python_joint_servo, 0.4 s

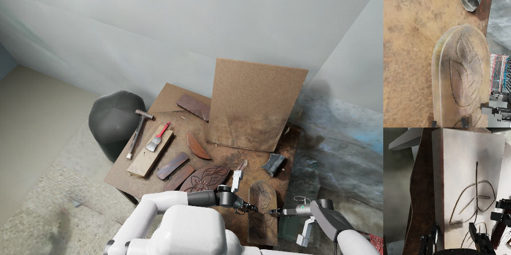R joints 32 95 -78 -90 -87 -46 -35, 224 -404 69, 5 54 -84, 8 84 54, 52. L joints -40 -6 82 -78 -128 15 51, 233 -287 69, -6 -62 -78, -7 -78 62, 41. Camera 18 25 1260, 49 1 -87, 7 -100 2
right.servo_j([0.562, 1.665, -1.356, -1.569, -1.524, -0.802, -0.613])
right.gripper.move(0.052)
left.servo_j([-0.692, -0.101, 1.432, -1.370, -2.237, 0.264, 0.892])
left.gripper.move(0.041)

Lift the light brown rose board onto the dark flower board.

right.servo_j([0.568, 1.667, -1.350, -1.582, -1.514, -0.809, -0.632])
right.gripper.move(0.050)
left.servo_j([-0.695, -0.108, 1.423, -1.383, -2.242, 0.263, 0.888])
left.gripper.move(0.040)
